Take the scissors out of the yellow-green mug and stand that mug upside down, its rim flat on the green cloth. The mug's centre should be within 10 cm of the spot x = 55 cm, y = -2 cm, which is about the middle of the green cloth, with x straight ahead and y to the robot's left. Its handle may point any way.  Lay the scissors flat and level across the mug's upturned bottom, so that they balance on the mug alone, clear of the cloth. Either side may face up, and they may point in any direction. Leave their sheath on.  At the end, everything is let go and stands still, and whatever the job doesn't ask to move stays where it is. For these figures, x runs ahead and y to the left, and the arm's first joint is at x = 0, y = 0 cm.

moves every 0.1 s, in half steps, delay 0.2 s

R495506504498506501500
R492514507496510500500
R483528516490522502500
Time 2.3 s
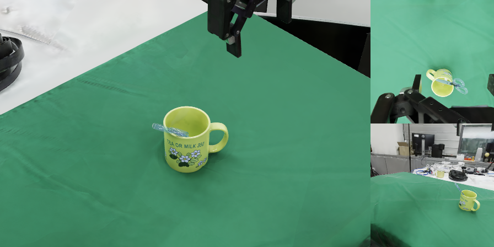C543 R524610407512599506424513436088e566527296

R472538527486530503500
R464548539480540504500
R458554550477546503500
R456558555475550502500
R456558555473552502500
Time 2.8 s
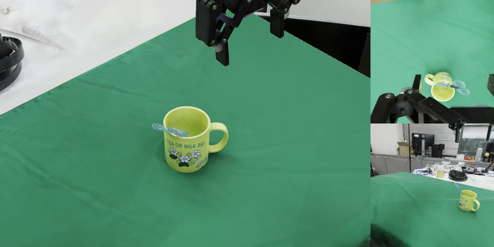C543 R520617409510599498416507447088e562527302

R455558553472554501500
R455556553472554501500
R454554551472552501500
R454554551471552503500
R454554551471552503500
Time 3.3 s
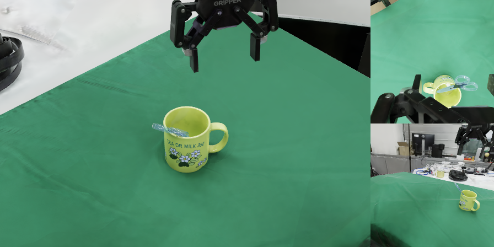C543 R512630416504598481403499475088e550528321

R454554551470552501500
R456554551472552501500
R454554551472552501500
R457552548473550502500
R462548544475544502500
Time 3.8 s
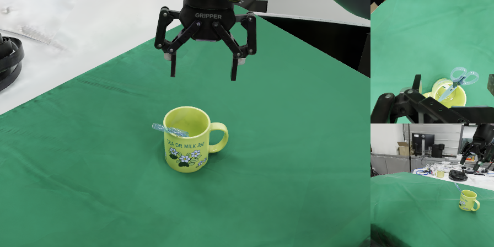C543 R504643424491593465401495512088e541536340

R469538536479538502500
R474530530483530501500
R478520524485526500500
R482512518487522501500
R483508516487518501500
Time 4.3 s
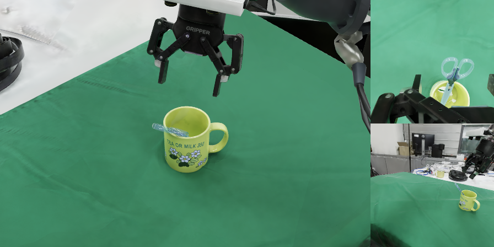C543 R499653430481589458406496534088e537543351

R486506514489516500500
R489500511492512501500
R489500511492512501500
R489502509492512501500
R489504509490514502500
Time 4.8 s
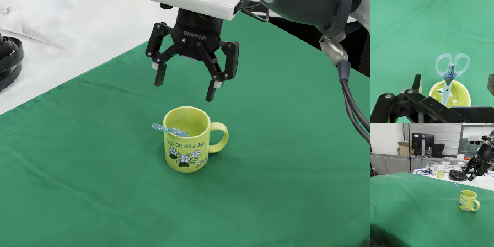C543 R497656431478587456409498542088e536546354

R490500508492510501500
R492496507494506500500
R494492507494504500500
R493490505494504500500
R495488504496504502500
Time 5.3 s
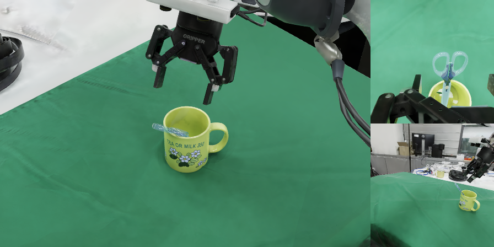C543 R497658432475586455411498546088e535547356

R495490504
R497492503
R498494501
hold
hold
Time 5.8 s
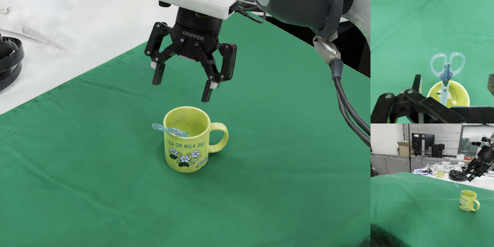C543 R496656433474585454412498547088e535548356

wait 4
R496510495499498498500
R494518490498496496500
R487538479497492493500
R482548473496490491500
R485548474498490490500
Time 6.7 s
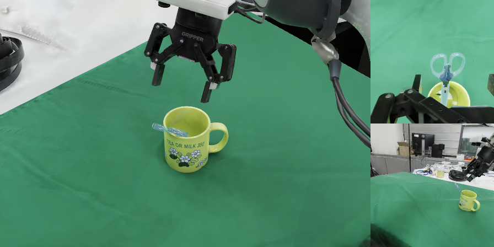C543 R495658432475585453412500547088e534549357

R488546477501492491500
R495540483503494490500
R498534486503496492500
R502530488506496493500
R502528488506496493500
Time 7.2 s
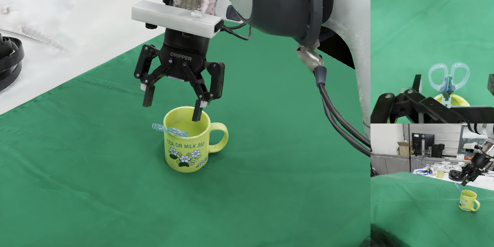C543 R492665428479583449410504544088e531551359

R502524488507496495500
R504524488507496495500
R503524486507496495500
R503526486505496496500
R504522488505496496500
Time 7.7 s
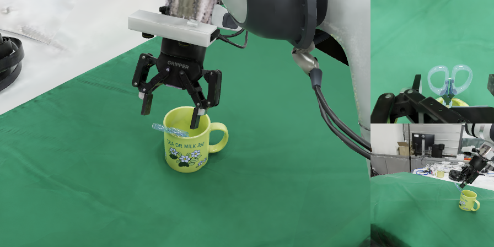C543 R491668426480583449410505543088e530552359

R503518490507496495500
R504514494507496497500
R504512494507496497500
R504510494507496497500
R506510493507496497500
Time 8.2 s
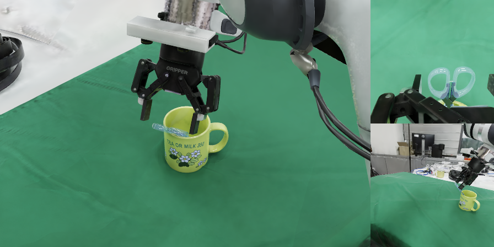C543 R491669426480583448410505543088e530552359

R505506491506498498500
R503500492
R504492494
R503490497
R501492497
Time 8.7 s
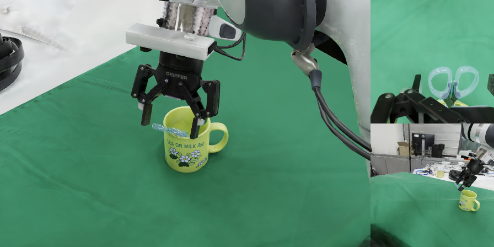C543 R491672425482585450409505542088e530552359

R502496499
hold
hold
R499504503
hold
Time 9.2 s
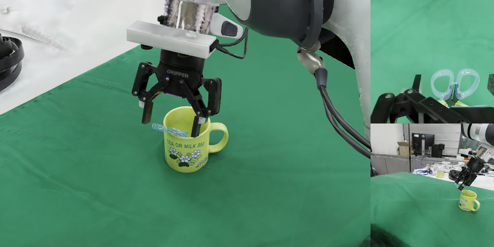C543 R492670424482585451409505542088e531551357

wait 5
R499502503500500500460
R499502503500500500460
R499502503500500500460
R499502503500500500460
R499502503500500500460
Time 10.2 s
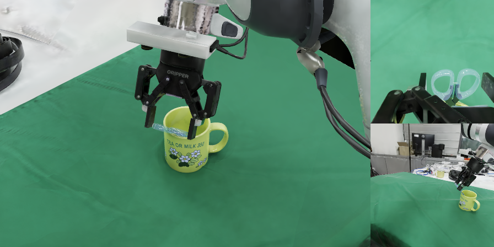C543 R492670424482585451409505542071e531551357

R499502503498500501460
R499502503498500501460
R499502503498500501460
hold
hold
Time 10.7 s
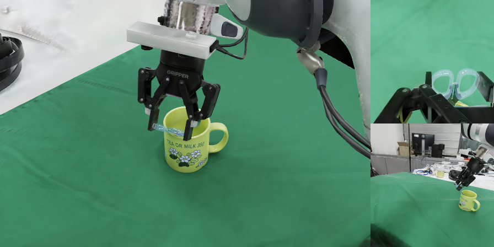C543 R492670425482585451410505542062e531551357

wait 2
R498490496
R497480493
R491456484502500499490
R485432474503500497490
R481400458510500494490
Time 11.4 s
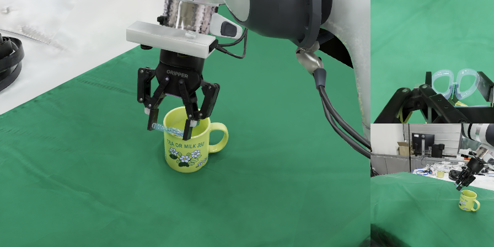C543 R491670425482585451409505542062e531550357

R478374442517498489490
R492382428526500485490
R508400419533504480490
R539452421539510480490
R567498425543514478490
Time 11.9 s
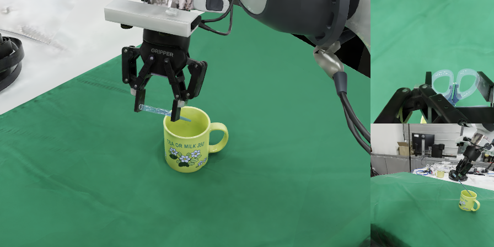C543 R486655422488591460410507543062e533543347

R581540434540516481490
R585562439538516482490
R573560446531512487490
R560564452531512487490
R550566458533512486490
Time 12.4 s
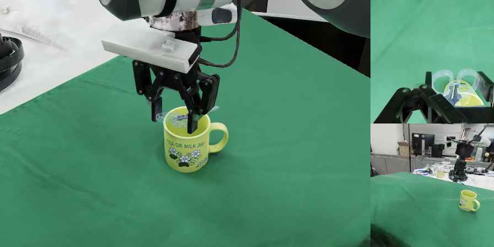C543 R496659417498598481415509552062e538534334

R541562462532512489490
R534568462530512490490
R531572466530512490490
R529572471530510488490
R525580472528510489490
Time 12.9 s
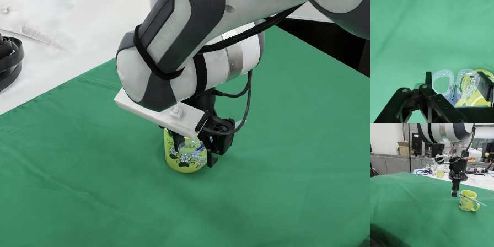C543 R504674414508600500420506560062e538533333

R522582474526510489490
R517570478521508493490
R511564480516506496490
R508554482510504498490
R505544485508502499490
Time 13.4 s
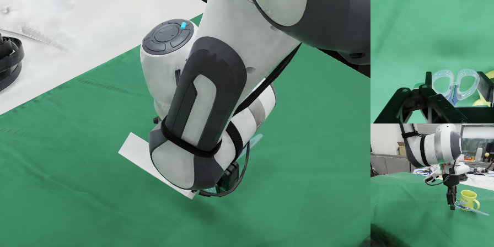C543 R509690412518597516426502567062e530537337

R503530486506500500490
R502524488
R499518492
R497516493
R498514494
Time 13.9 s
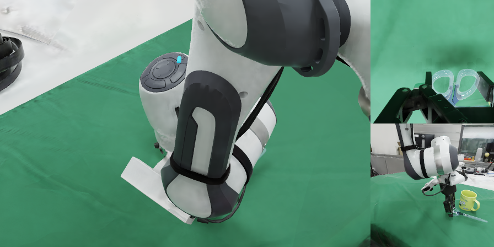C543 R510697411519596518427502568062e524541340

R497510493
R497510493
R497510493
R497508493
R500502494
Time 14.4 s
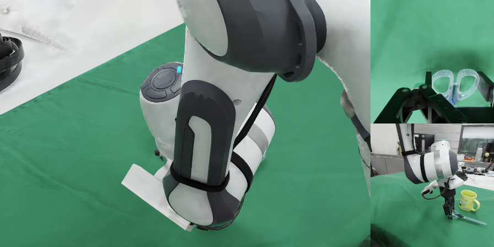C543 R510701411519596518427502568062e521544342

R498498494
R497494493
R497492493
R497490493
R498492490
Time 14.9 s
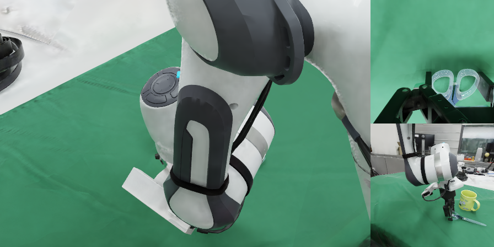C543 R510702412519596519427502568062e520545343

R501494487
R504496488
R504496490
R502494495
R501492497
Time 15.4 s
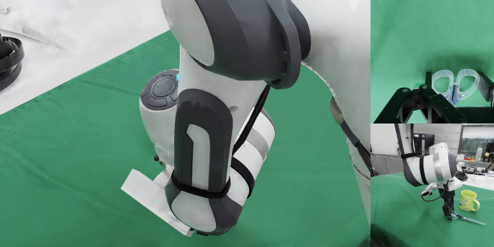C543 R509702411519596520426501567062e519545342

R499492498
R499494498
R501496497
hold
hold
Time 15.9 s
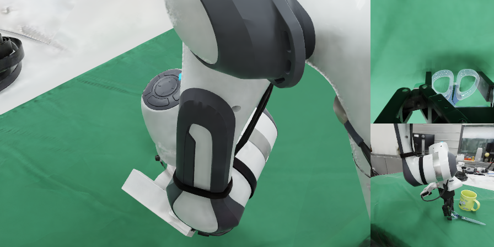C543 R509701410518596520426500567062e520544342

hold
hold
hold
R501500502500500500515
R501500502500500500515
R501500502500500500515
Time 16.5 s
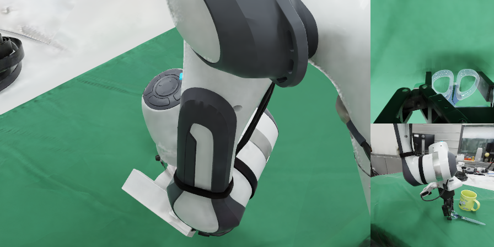C543 R509701410518596520426500567062e520544342

R501500502500500500509
hold
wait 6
R498492501497502503500
R498482501495506509500
R498462501490512517500
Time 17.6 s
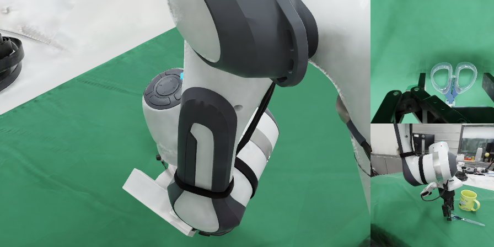C543 R510701410518596520426500568077e521544342

R501446502486518525500
R509430505481522532495
R516420508478526537495
R525420518477526540488
R530426525478526541493
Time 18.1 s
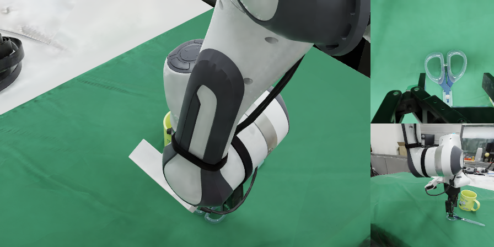C543 R510694413507599512435495575075e532540343

R530432531478526541487
R525438540478528541494
R518446549476528542488
R512452556477528544493
R505466565478528546493
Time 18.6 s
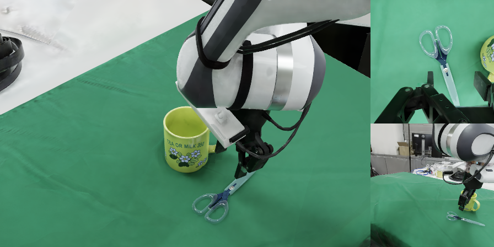C543 R519679420481598500454491589058e548534340

R503478575478528546500
R498498581478528546500
R495514582480524541500
R491526577482520535500
R487528568484518530500
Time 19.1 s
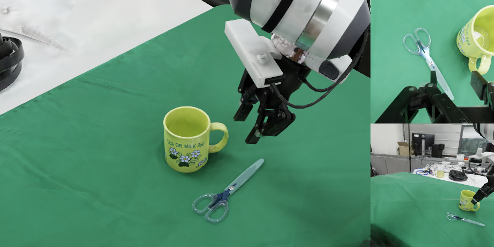C543 R524671430459591494472493596051e554535342

R486526560487514527500
R484522552490512523500
R486520545491510521500
R486518540492510518500
R485516532493508516500
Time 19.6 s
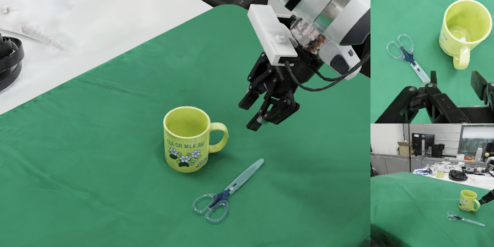C543 R526673439446584492482497598051e558541352

R486516529493508516500
R486516529493508516500
R489516531493508516500
R489516526495506513500
R488518522496506510500
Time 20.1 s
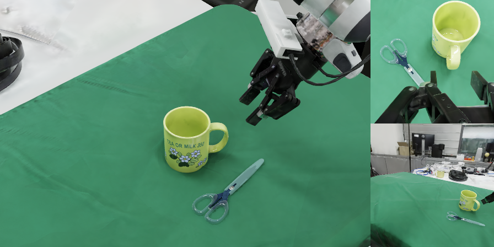C543 R526673443440580493486499599051e560544355

R485516517496504510500
R485516515497504508500
R484514513497504508500
R484514513497504508500
R487514510498502505500
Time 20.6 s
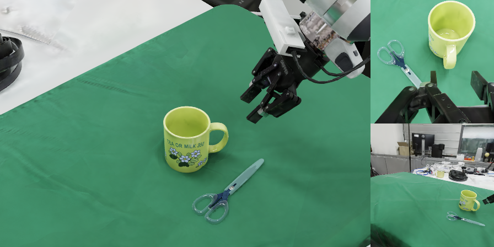C543 R526673444439579493487500599051e561545357

R490512508
R493508505
R496502502
hold
R499496498
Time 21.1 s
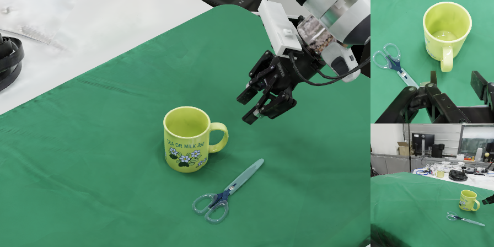C543 R525676446436577492489501599051e561547359

R501496497
R503496497
R503496497
R503496497
R503496497
R501496497
R501496497
R494506496
R485516495
R471534492
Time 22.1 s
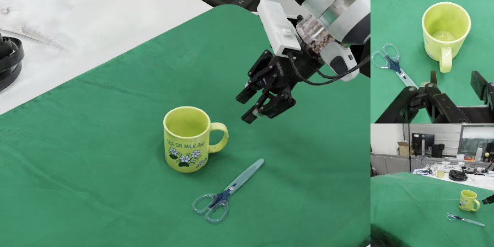C543 R524675446437577493488500599051e561547360

R462550492
R467554494
R471558497502502499489
R475554502502502499489
R477548503502502499492
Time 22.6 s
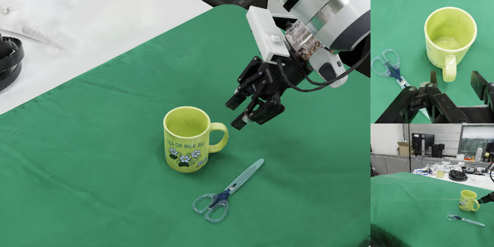C543 R519679444436576491487501599050e559548361

R480544504
R481538508
R486532508
R487530510
R487530510
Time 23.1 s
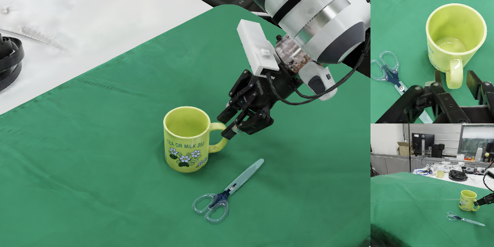C543 R516684443436576490487501599040e558551363

R485532511
R485530511
R489528511
R492524512
R495520513
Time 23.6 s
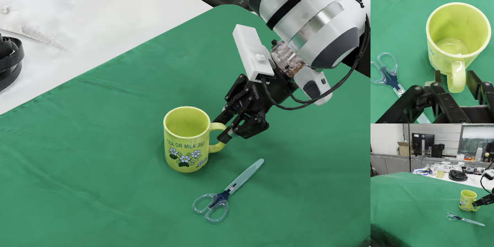C543 R514686443436576490487501599040e558552364

R495518513
R495518513
R496516510
R497512508
R500506506
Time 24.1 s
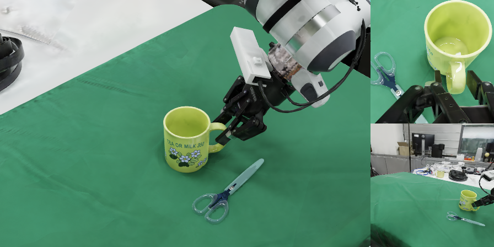C543 R513688443436577492488501599040e557552365

R502500506
R503496503
R502496499
R499496498
R498498496
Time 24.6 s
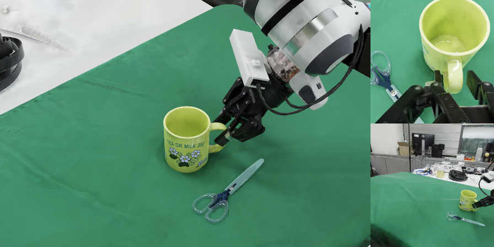C543 R513689445436577493488500599040e558554366

R498498496
R498498496
R500498496
R500498496
R500498496
R500498496499500498460
R500498496499500498460
R500498496499500498463
R500498496499500498472
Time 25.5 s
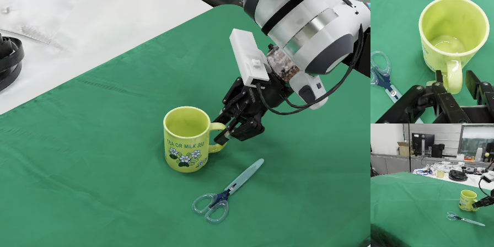C543 R513689445436576493488500599032e558554366

R500498496499500498481
R500498496499500498482
R500498496499500498482
R500498496
R500498496
R503498497
R504498498
R504488498
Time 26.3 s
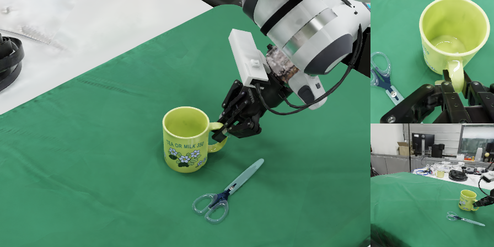C543 R513689444436577492488500599018e558553366

R504478498
R498458496501500491490
R493440494502498484490
R482424488503496471490
R475416482506496461490
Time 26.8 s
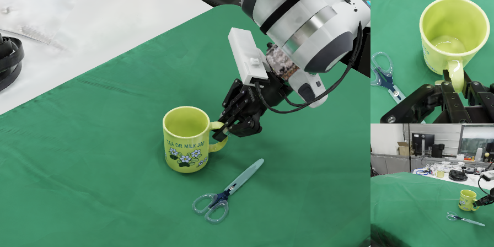C543 R513686444439578492487501599018e556551363

R466418475509496453490
R461424468509494449490
R458436461511494448490
R459444458513496447490
R457454459513496447490
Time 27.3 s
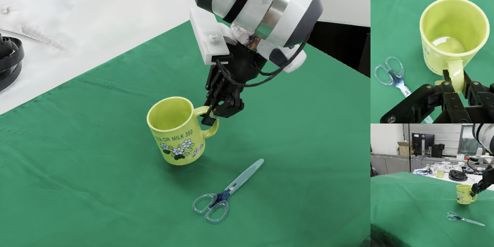C543 R507675440461592492483501599018e548542353

R455460460513496447490
R452466461516496448490
R450470462516494448490
R448476458513494447490
R447478459513494447490
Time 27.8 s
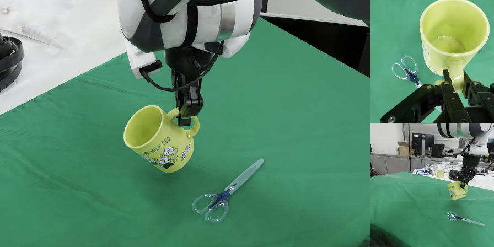C543 R497667431496600499479500598018e539537341

R444480464513494447490
R441484472515494446490
R440492479514494445490
R437504485516494444490
R436518492516494444490
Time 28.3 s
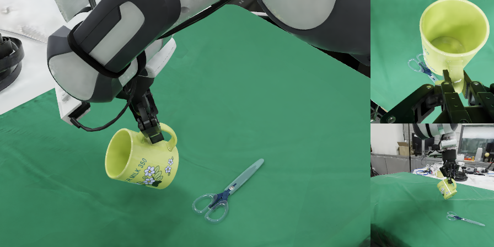C543 R486664418529596508474500596018e530537336

R435526494518494443490
R436534498517494446490
R441538503514496451490
R453532511510498461490
R464532517509498468490
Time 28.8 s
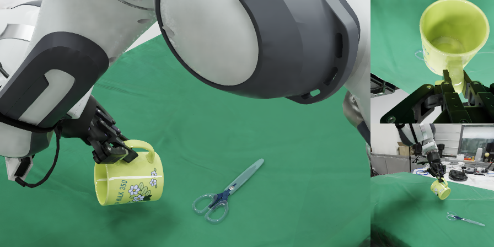C543 R476666410557580519469500595018e516544336

R474528521507498475490
R481524521506498478490
R484518519504498483490
R488516518503500486490
R490516517502500488490
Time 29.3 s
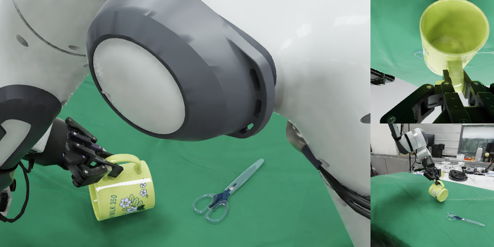C543 R471672409568569524468499595018e504554338

R492518518501500491490
R494516518501500491490
R494516518501500491490
R493516516500498494490
R493512516500498494490
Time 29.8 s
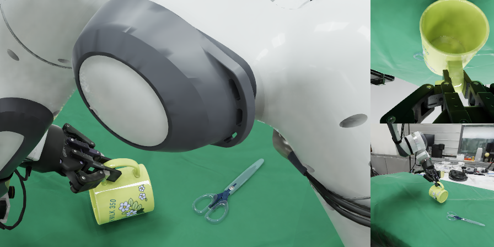C543 R470674409570568524468499595018e502556338

R493510516500498494490
R492506516500498494490
R492506516500498494490
R492506516500498494490
R493506514500498494490
R495506513500498494490
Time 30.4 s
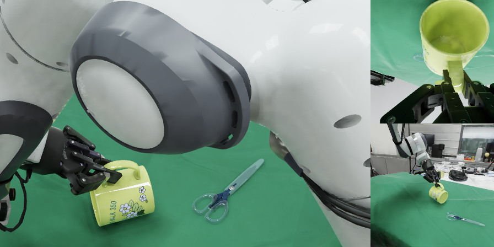C543 R470676409570567524468499595018e501558339

R497504508
R498500505
hold
R499496498
R501496497
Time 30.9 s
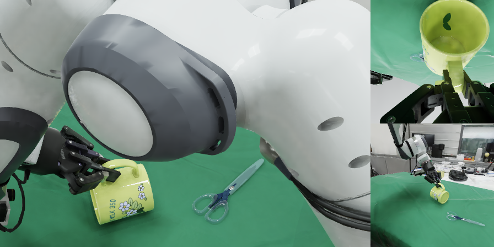C543 R469677411572565525468500595018e499560340

R501498497
R503498497
R503498497
R503498497
R503498497
